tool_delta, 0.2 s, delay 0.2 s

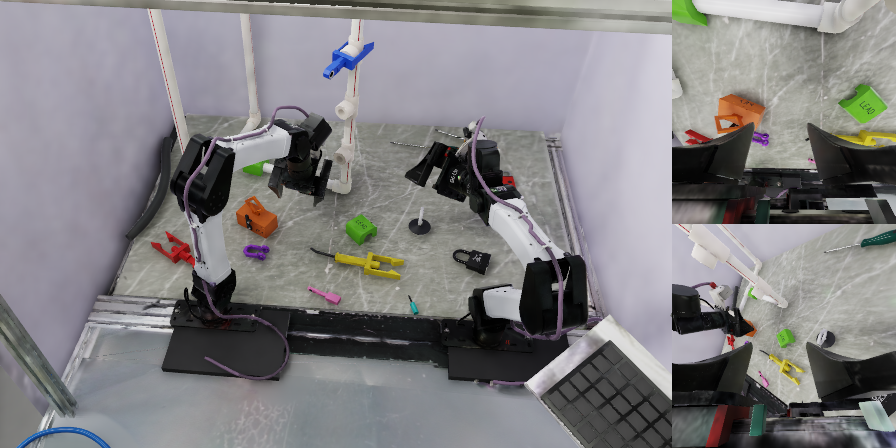R 196 939 1000, -47 35 81, 79 58 20, 87. L -102 1051 1059, -1 90 43, 97 12 -22, 84. Camera 1165, -1 74 68, 100 1 0

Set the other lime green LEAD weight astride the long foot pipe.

L505578501473510535499
